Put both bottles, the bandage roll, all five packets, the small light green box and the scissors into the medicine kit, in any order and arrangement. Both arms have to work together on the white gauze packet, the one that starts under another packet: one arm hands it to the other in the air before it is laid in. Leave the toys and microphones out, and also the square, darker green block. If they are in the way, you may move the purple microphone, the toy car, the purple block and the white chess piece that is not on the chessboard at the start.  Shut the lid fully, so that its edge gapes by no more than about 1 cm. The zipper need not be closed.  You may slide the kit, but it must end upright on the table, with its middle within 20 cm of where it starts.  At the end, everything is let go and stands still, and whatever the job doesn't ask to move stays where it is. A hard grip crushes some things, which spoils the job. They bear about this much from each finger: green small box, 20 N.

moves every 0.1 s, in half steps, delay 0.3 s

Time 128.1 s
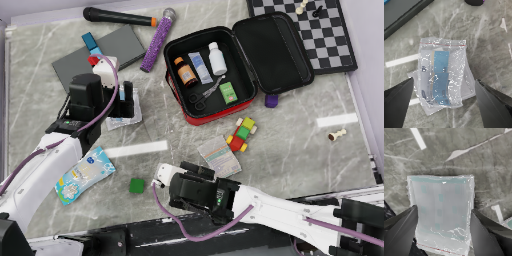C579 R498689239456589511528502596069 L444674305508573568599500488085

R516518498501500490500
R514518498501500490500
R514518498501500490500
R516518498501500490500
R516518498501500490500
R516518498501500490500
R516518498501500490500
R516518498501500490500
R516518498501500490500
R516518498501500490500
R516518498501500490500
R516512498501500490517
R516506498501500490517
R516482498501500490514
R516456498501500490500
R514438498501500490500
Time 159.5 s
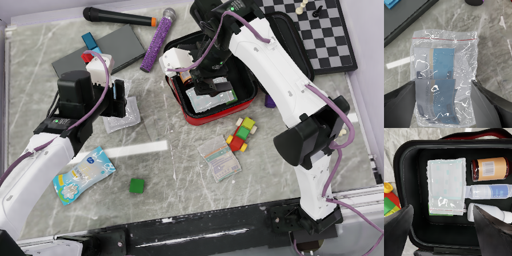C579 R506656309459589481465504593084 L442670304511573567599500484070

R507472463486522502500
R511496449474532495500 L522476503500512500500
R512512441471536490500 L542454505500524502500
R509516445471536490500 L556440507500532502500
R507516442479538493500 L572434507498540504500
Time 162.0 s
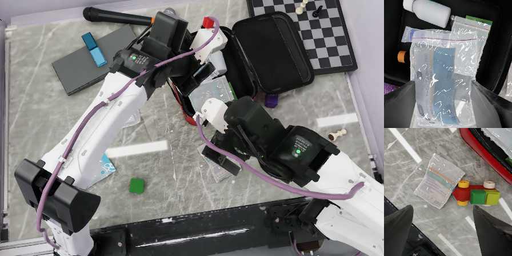C579 R520654267455586525551502586085 L502653316553577536553504415070

R491556505515546512500 L527568477490522503500
R489546511515544512500 L511566479492516501500
R491550507515542512500 L506564483494512497500
R493544507511536509500 L509548489499510496500
R495540511511534509500 L513534496501508494500
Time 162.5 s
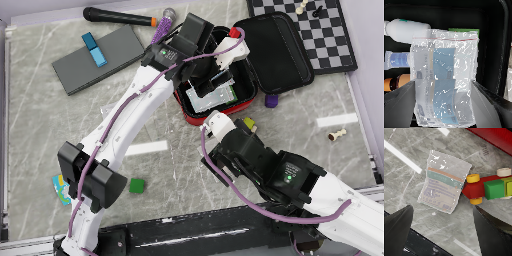C579 R520664262460583538568500573085 L512662315555580524539501408070

R493534511511532509500 L514522500503508492500
R495536509511528507500 L512522498503508492500
R497536508509524505500 L511526493501508494500
R499534510509522505500 L509524493501508494500
R499532510508522503500 L511516493501508494500
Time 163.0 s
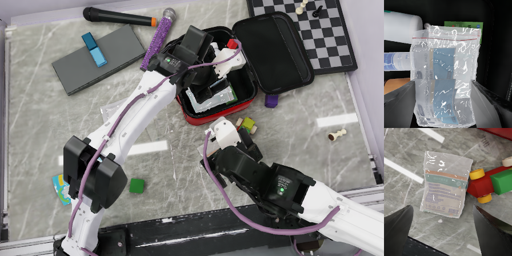C579 R520670260464581547579500561085 L512672314554581522538500407070

R499534508508520503500 L509516493501508494500
R501534508508520501500 L509516493499508496500
R503536506506518501500 L507516491499508496500
R503534508506514499500 L507512491499508496500
R503530510506512499500 L507512491499508496500
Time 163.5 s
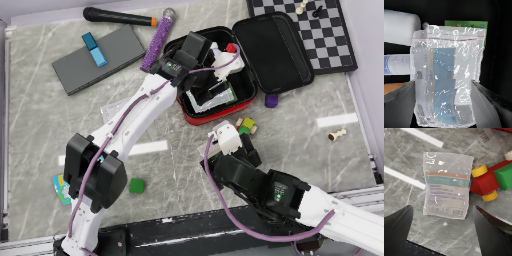C579 R520672259466578552584501555085 L512676314555581523538501407070

R502528512504508499500 L505512489497508496515
R503528510504508497500 L505510489496508498515
R503528510504508497500 L506510487496508498513
R503528508504506497500 L506510487496508498500
R503524508502506496500 L504510488496508498500
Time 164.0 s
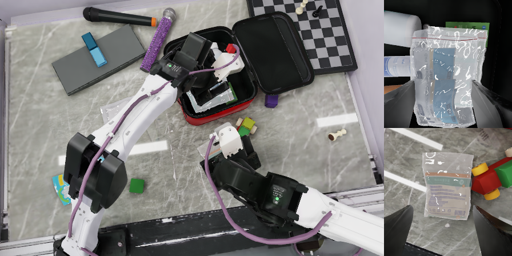C579 R520672259467577554586501551085 L512677315555580524538501407078

R499510508 L503508490496506498500
R495500507 L503504494
R495496505 L501502496
hold
hold
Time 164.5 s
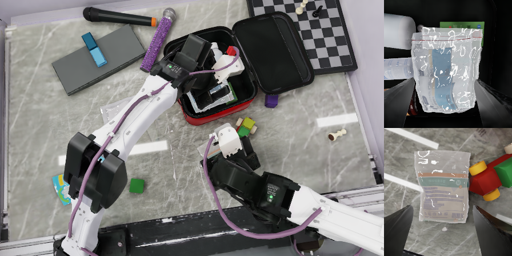C579 R521676259470578555587499549085 L513677313557580521535500406084

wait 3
R510508497495498507500 L498470502
R518514498492498513500 L498440502
R519516496490498517500 L498426502
R510516497489496521500 L499404504
R497518496491492525500 L496400498
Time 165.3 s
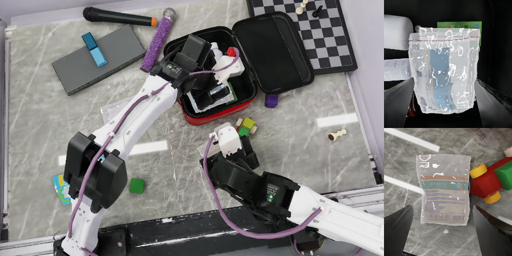C579 R521677260470577556588500548085 L513677313557580520534499406084

R493522495491492523500 L493412491498498502500
R489524495494492517500 L487416488500498500500
R480518497498490516500 L482426482500498500500
R478514499500492512500 L480430481502498500500
R484518500499492508500 L472414486
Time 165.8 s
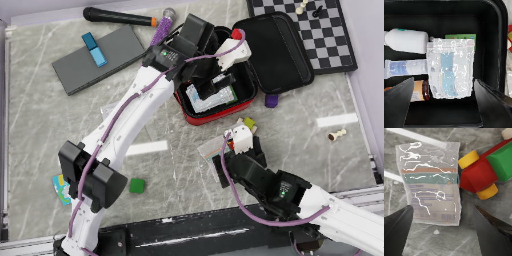C579 R527683260465578552589509545085 L514660315560577523534502406084

R488514500499494506500 L463404487506500497500
R486508500499494506500 L442404484504500501500
R486504498499494506500 L424408482502500502500
R480502497499494504500 L406422478501500504500
R478500495499494504500 L397434473499500504500
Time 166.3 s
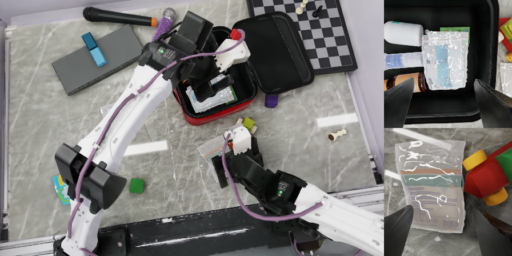C579 R525686260462577552588513546085 L512658312557579520534499406084

R475500493498494504500 L394448464499502506500
R479496493499494504500 L423456470
R475496493496496503500 L425468470502504502500
R473496490494496503500 L425476470502504502500
R469496488492496503500 L412484466
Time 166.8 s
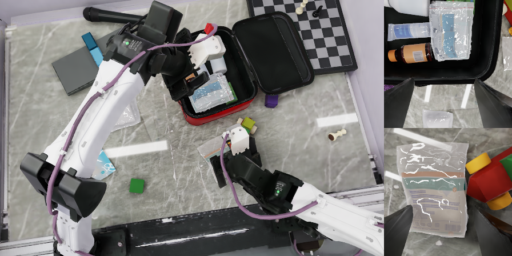C579 R524687260461576552588513546085 L495652310554582519535498406084

R471496488492496503500 L430472481506504501500
R474496487492496503500 L431474487510504499500
R474496485492496501500 L437482488512504500500
R472496482490496501500 L426502476508504501500
R476496485490496501500 L442492484508504499500
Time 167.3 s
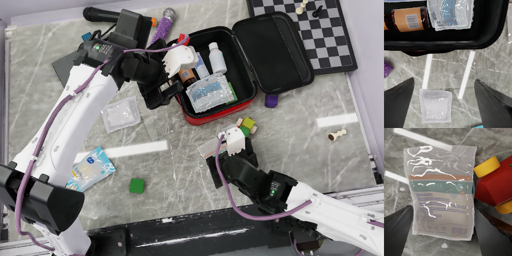C579 R521687260461576552587512547085 L480655305551585515535495406084

R483496488490496501500 L440494494510504497495
R487496490490496501500 L442502495512504498495
R489496491490496501500 L436516484510504499500
R489496491490496501500 L449504489510504499500
R489494493488494498500 L450504496510504499500
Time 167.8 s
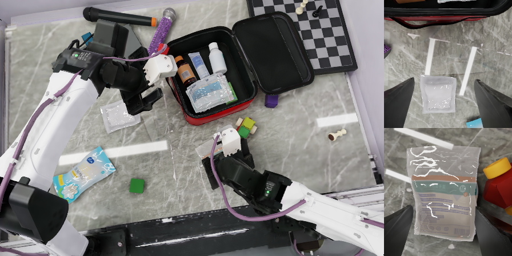C579 R519687259462577551587513547085 L468660302549586514534495406082

R492494497486494498500 L450506498512504500500
R496492503486496496500 L439520488510504501500
R501494506490498497500 L447510491508502501500
R499498508491496495500 L450506496510504501500
R497500510491494493500 L456502498512504500500
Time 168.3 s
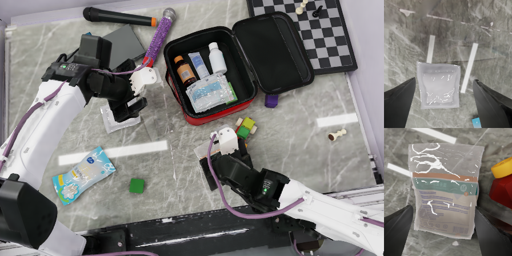C579 R518687257461580546587515548085 L457669299548587512533495406080

R495500511491494493500 L454508494510504501500
R495498511493494495500 L457506492508502501500
R497496508495494495500 L464498499508504501500
R499496508497494496500 L476492499508504499500
R495498505498494498500 L486486500506504499500
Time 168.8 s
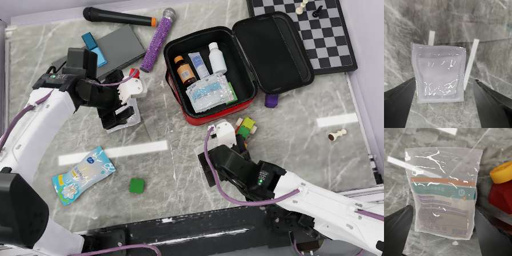C579 R517687259464584540587515546085 L447677296547588512533496406080

R491500505 L492484497
R490500503 L496480498
R486498500 L498480498
R484500498502496498500 L498480498
R486502498502498496500 L498480498
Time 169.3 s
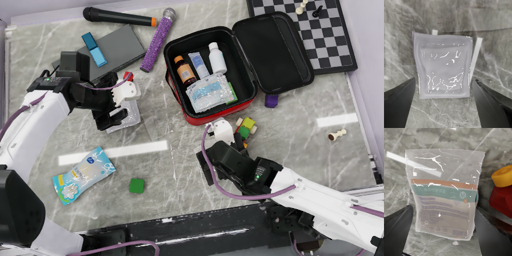C579 R517687259465586537587515547085 L444679296546588513531498405080

R488504500505498491500 L498480498
R494506501508500487500 L498482498
R498508502510500485500 L499486496
R504508502510502483500 L501492496
R505508505510502485500 L501498496
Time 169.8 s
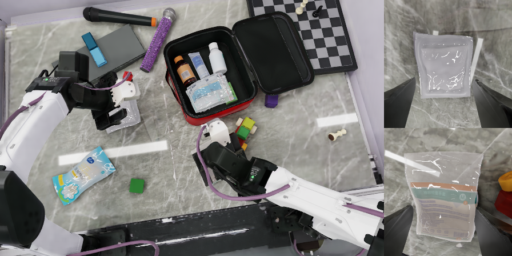C579 R514688259466586537586513549085 L444678297547587514531499405080

R505508505508504485500 L501502496
R505508505507504489500
R505506505505504489500
R505506505505502493500
R506504503503502494500
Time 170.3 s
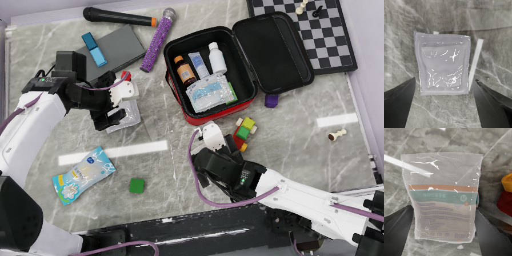C579 R514689259472587541587504550085 L443677296547587514531499405080

R506504503
R506504503
R508504503
R506504503
R506504503
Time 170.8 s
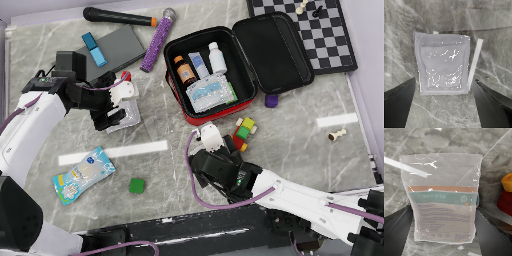C579 R513689259474587543587501549085 L443677296547587514531499405080

R506504501
R504502501
R504502499
R504502499
R504502499
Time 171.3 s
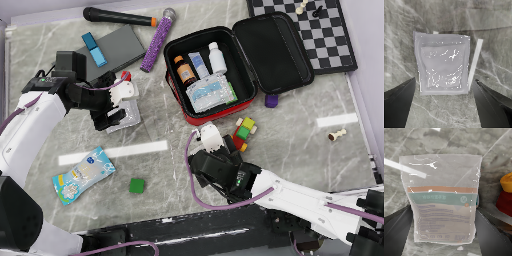C579 R514689259475586544587500549085 L443677296547587514531499405080

R504502499
R504502499
R504502499
R504502501
R504502499
R504502499500500498496
R504502499
R504502499
R504502501
R504502501
R504502501500500498495
R504502499500500498505
R504502499
R504502499
R504502501
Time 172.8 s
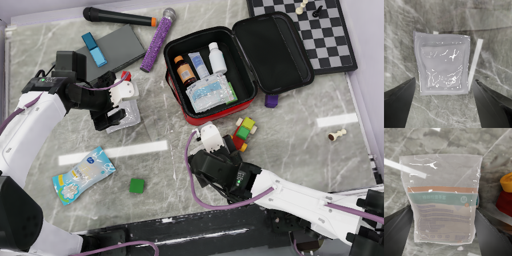C579 R514689259475586544587500549084 L443677296547587514531499405080

R504500501
R504496501
R504484501
R502474500
R500454500
R498434500
R490400503
R477370507502498512500
R470386510504498517500
R475420507504498515500
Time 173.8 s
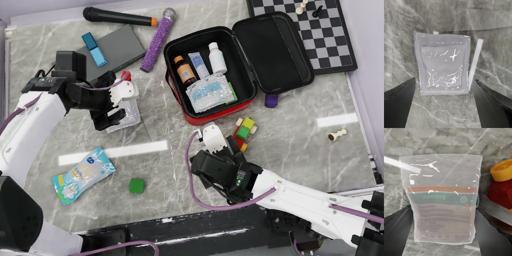C579 R518687258482589542587495548083 L443676296547587514531499405080

R486460500503498510500
R486474500501498508500
R477472505502498512500
R473472509504498515500
R471470508504498515500
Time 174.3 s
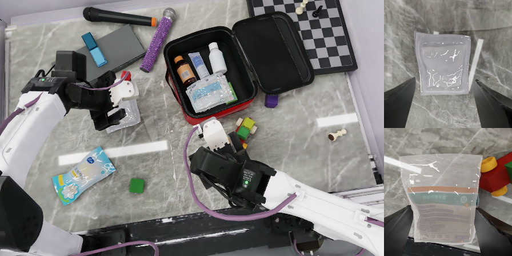C579 R517676258482589542588495548083 L443676296547587514531499405080

R473472507504498515500
R477478505502498512500
R485488504501498508500
R490498501
R492502499
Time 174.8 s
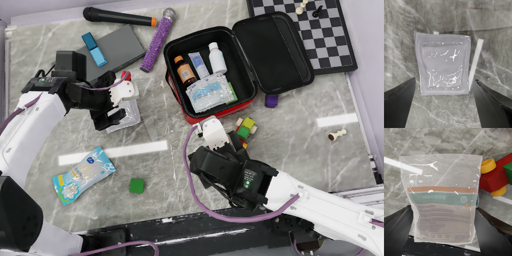C579 R516673259480588543588497548083 L443676296547587514531499405080

R494504497
R496504498
hold
R502504500
R502504500
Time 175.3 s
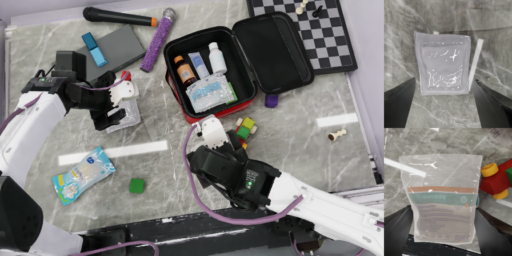C579 R514672259476587544587499549083 L443676296547587514531499405080

R502504500
hold
hold
hold
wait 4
R499474504500484500500 L500528502
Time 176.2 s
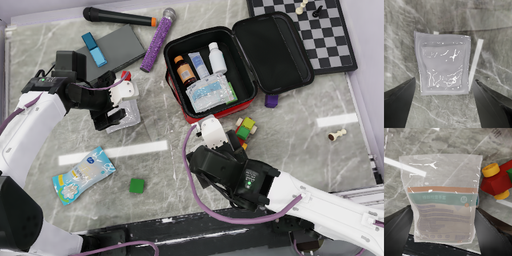C579 R514672259476587543587499549083 L443676296547587514531499405080

R499446510500466500500 L498554502
R497428520500452500500 L498574502
R503418527500444500500 L499584494
R508428529500440498500 L499568492
R510442532499436496500 L499548496
R510458536497434496500 L499526496
R507468541497432496500 L499514494
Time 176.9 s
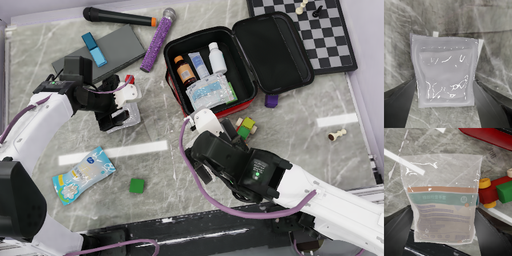C579 R512662264467586539576500565083 L444686297547587514531498405080

R502484549495430495500 L497514492
R500496550495430495500 L497514490
R497502556495428495500 L498514488498500500495
R496502560494428497500 L498514488498500500495
R494502562494428499500 L498514488498500502490
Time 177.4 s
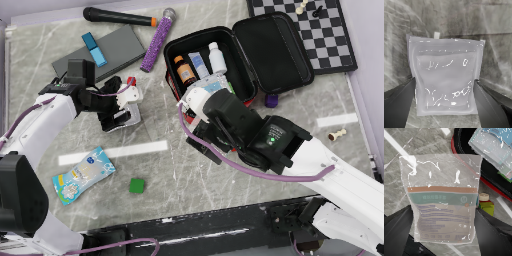C579 R512654276457586528551498586083 L444689298547587515531500405080

R496502562494428501500 L498512488498500502490
R499504558494430501500 L498514488498500502490
R499502554492430501500 L498514486496500501490
R500504550492430501500 L498500486496500501495
R500506548490430501500 L498486486496500501490
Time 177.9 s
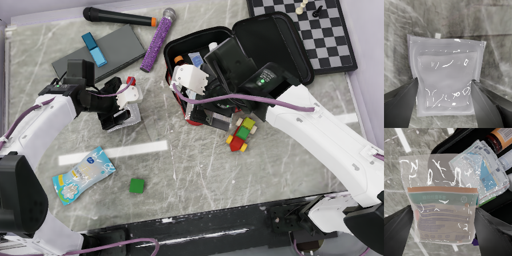C579 R510654294452587511517497599083 L444689298548586516531500405073

R504522535488434500500 L496464485496500503490
R507536525484438498500 L496440485496500503495
R512562498482456498500 L496416487498500504490
R512578481482472500500 L497394494500500502495
R512578469484484502500 L498388498504500502495
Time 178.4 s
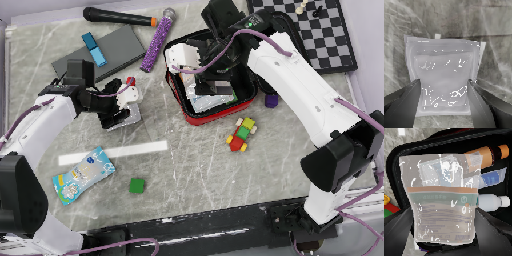C579 R508655312452587496480493598083 L444688298548586515531500405063

R508584473485492504500 L498408498504500502495
R500580484491496507500 L499438490500500502505
R500576488493498507500 L498460486
R498552488493500507500 L498468488
R497530490491500507500 L499468494
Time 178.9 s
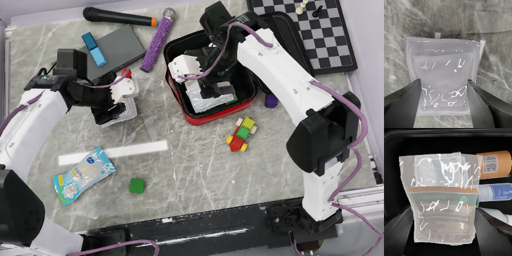C579 R509669312456589485465499594083 L443677299548587516531500405063

R500516488491500505514 L499466496
R502512482489500505500 L498468500
R505512480487500504500 L498472500
R505512478488500502500 L500482500
R507512479488500502500 L500496500
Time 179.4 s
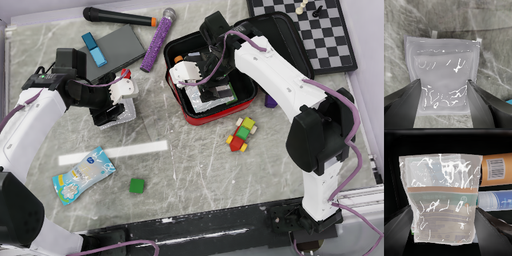C579 R509675313455588486464496593084 L443676297547587513531497405063

R507510481490500501500 L500504500
R504508484492500499500 L500506500
R503502492 L500506500
R491494491 L500506500
R479488487 L500506500
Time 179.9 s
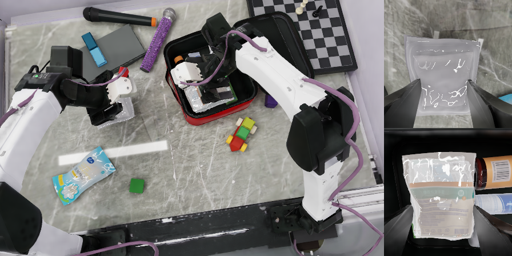C579 R509677312453587483464499593085 L443672297547587515531499405063

R479486489 L502506500
R477480493 L502506500
R471474494 L500506500
R470470498 L500506502
R470470498 L500506500
